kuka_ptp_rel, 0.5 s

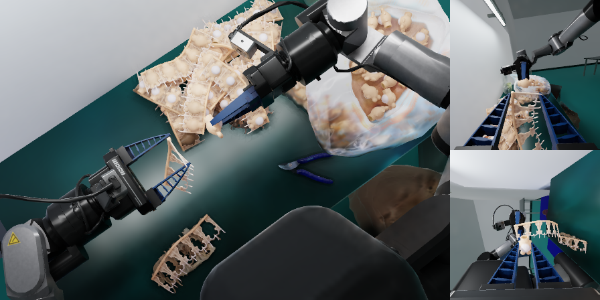R joints -28 -60 28 -77 -145 75 -103, 355 -136 319, 2 98 -17, 2 -17 -98, 25. L joints -27 26 -21 -80 -53 -68 10, 354 -40 323, -1 -100 8, -100 0 -9, 56. Camera 139 7 1182, 19 -14 -97, -58 -81 0

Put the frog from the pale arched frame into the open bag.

R: PTP_REL {A1 1.57, A2 -14.38, A3 -2.40, A4 -0.56, A5 13.36, A6 3.69, A7 4.19}
R: GRIP(0.0)
L: PTP_REL {A1 12.14, A2 -6.40, A3 -3.53, A4 -10.07, A5 -14.16, A6 8.96, A7 29.92}
L: GRIP(15.7)
